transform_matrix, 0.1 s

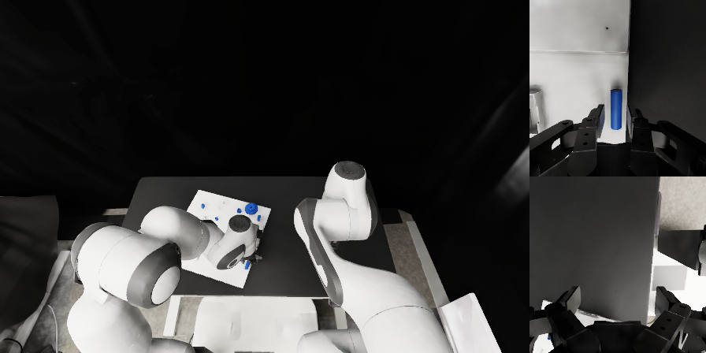R 334 -258 313, 0 0 -100, -100 3 0, 85. L 358 22 38, 0 0 -100, -32 -95 0, 27. Camera -62 -61 1132, 62 0 -79, -3 -100 -2
right matrix: -0.034 -0.999 0.005 0.334 -0.999 0.034 0.003 -0.258 -0.003 -0.004 -1.000 0.313; gripper: 0.085
left matrix: 0.947 -0.322 0.005 0.358 -0.322 -0.947 0.002 0.022 0.004 -0.004 -1.000 0.038; gripper: 0.027

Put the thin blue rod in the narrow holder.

left matrix: 0.947 -0.322 0.006 0.358 -0.322 -0.947 0.002 0.022 0.005 -0.004 -1.000 0.034
